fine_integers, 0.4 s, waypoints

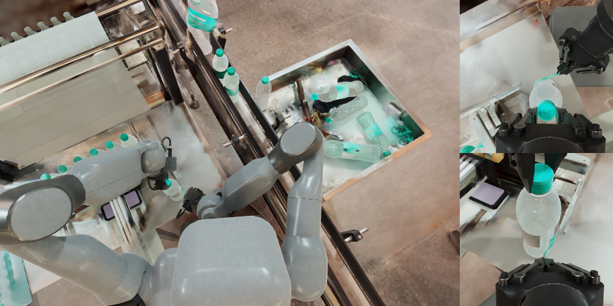R 303 134 99, 33 42 -85, 79 -61 1, 2. L 335 187 211, 0 1 -100, -100 1 0, 30. Camera 66 -44 1214, 35 -2 -94, -8 -100 -1
30306,13384,9864,-25230,-12385,-7313,240,33496,18680,21136,-22063,22243,121,2968

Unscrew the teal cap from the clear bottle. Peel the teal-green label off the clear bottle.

29712,11163,9957,-24957,-12769,-7235,0,33300,18583,21252,-13433,28379,94,1776
